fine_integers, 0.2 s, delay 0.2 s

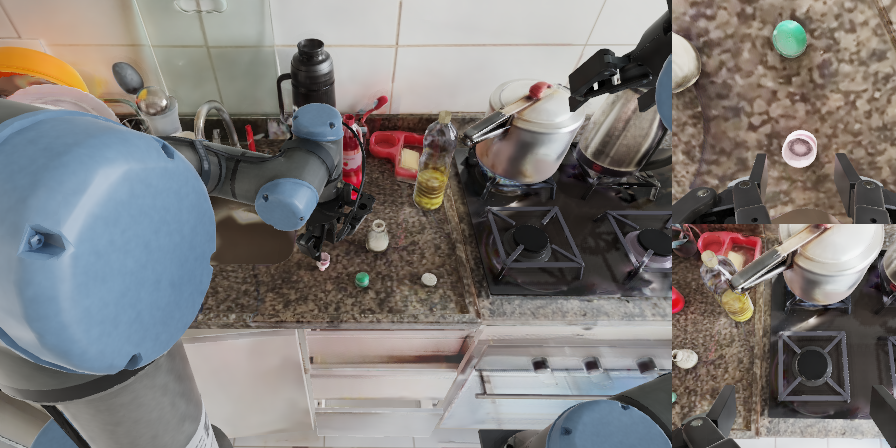R 379 -352 424, 47 2 -88, 1 -100 -2, 87. L 406 39 72, 0 0 -100, -87 50 0, 47. Camera -114 1 758, 65 1 -76, 1 -100 -1
37915,-35238,42446,-30304,-101,-7480,8722,40606,3922,7232,-15732,27176,-16,4710

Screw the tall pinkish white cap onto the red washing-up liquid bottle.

37915,-35238,42448,-30304,-101,-7480,8723,40615,3860,4662,-15736,27186,17,4850
